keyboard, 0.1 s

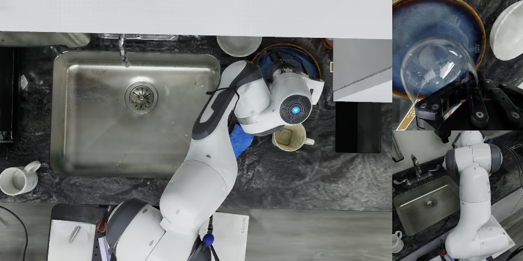R 243 1254 251, 7 88 47, -52 -37 77, 8. Camera 1509, 0 100 4, 100 0 0

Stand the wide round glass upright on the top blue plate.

> z24
